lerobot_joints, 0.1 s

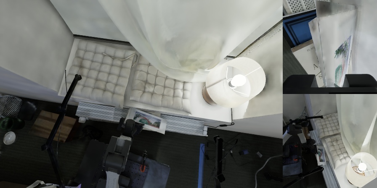R joints 5 137 49 30 13 -83, 401 -43 -76, 53 -17 -83, 84 -5 54, 13. Camera 364 -45 1046, 22 8 -97, 33 -95 0
{"j1.pos": 5.4, "j2.pos": 136.9, "j3.pos": 48.6, "j4.pos": 29.8, "j5.pos": 12.9, "j6.pos": -82.7, "grip.pos": 17}

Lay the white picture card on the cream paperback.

{"j1.pos": 4.7, "j2.pos": 139.9, "j3.pos": 48.6, "j4.pos": 29.9, "j5.pos": 10.5, "j6.pos": -82.2, "grip.pos": 16}
